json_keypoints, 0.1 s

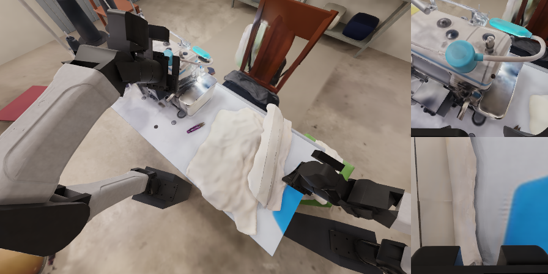R 165 -124 26, 44 12 -89, -22 -95 -23, 10. L 338 406 232, 75 2 -66, 3 -100 0, 74. Camera 33 181 586, 38 10 -92, 26 -96 0
{"right": {"points": [112.3, -138.0, 132.6, 168.4, -110.1, 29.2, 161.9, -138.2, 22.4]}, "left": {"points": [247.9, 403.4, 311.3, 339.0, 359.0, 231.7, 336.6, 453.0, 232.0]}}

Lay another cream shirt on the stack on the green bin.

{"right": {"points": [127.2, -134.1, 192.3, 179.7, -107.1, 87.3, 175.7, -126.1, 82.4]}, "left": {"points": [248.0, 403.4, 311.3, 338.9, 359.0, 231.5, 336.5, 453.0, 231.8]}}
